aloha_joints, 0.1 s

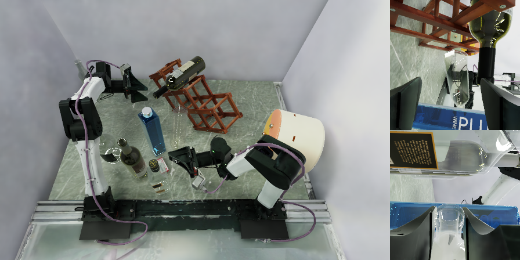R joints 47 101 24 72 -55 -93, 175 56 150, -21 98 -4, 0 4 100, 29. L joints 6 137 115 -46 79 -17, 485 195 174, 19 -97 -17, -8 -18 98, 74. Camera -126 -3 854, 52 -4 -85, -1 -100 4
[0.104, 2.392, 2.014, -0.803, 1.378, -0.290, 0.85, 0.822, 1.760, 0.419, 1.262, -0.968, -1.625, 0.33]

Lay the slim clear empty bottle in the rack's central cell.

[0.104, 2.392, 2.014, -0.803, 1.378, -0.290, 0.85, 0.821, 1.762, 0.432, 1.272, -0.960, -1.638, 0.00]
